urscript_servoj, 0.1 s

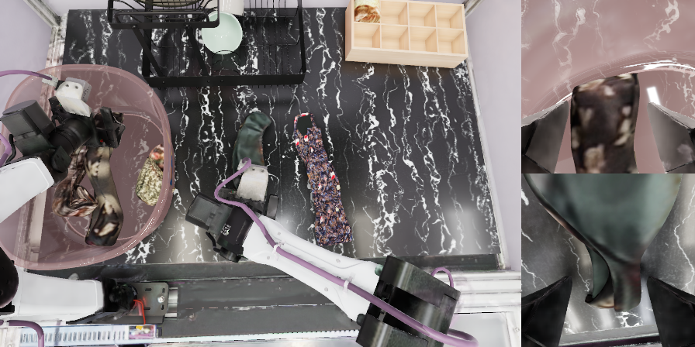R joints 65 116 79 -48 17 73, 175 31 16, 31 -5 -95, -16 -99 0, 80. L joints 19 106 49 14 24 20, 419 390 24, 77 -16 -62, -20 -98 1, 82. Camera 155 8 718, 19 -2 -98, 0 -100 2
servoj([1.1276, 2.0283, 1.3766, -0.8317, 0.3000, 1.2799]) # right
rq_move(21) # right
servoj([0.3240, 1.8438, 0.8511, 0.2399, 0.4104, 0.3481]) # left
rq_move(15) # left

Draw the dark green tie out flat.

servoj([1.1271, 2.0364, 1.3433, -0.8017, 0.2888, 1.2798]) # right
rq_move(20) # right
servoj([0.3337, 1.8474, 0.8319, 0.2490, 0.4073, 0.3541]) # left
rq_move(16) # left
